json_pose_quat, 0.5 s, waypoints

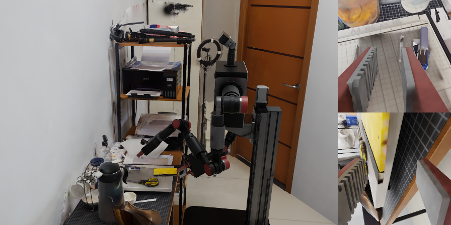R 248 149 42, 81 47 -35, -31 -17 -94, 37. L 463 206 179, 70 -14 -70, -19 -98 0, 18. Camera 84 1768 1005, 13 -93 -34, -99 -14 0
{"right": {"position": [0.248, 0.149, 0.042], "rotation": [0.495, -0.710, 0.414, -0.284], "gripper": 0.037}, "left": {"position": [0.463, 0.206, 0.179], "rotation": [0.038, 0.917, -0.088, 0.386], "gripper": 0.018}}

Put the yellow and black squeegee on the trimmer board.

{"right": {"position": [0.242, 0.149, 0.043], "rotation": [0.499, -0.707, 0.408, -0.290]}, "left": {"position": [0.464, 0.206, 0.179]}}
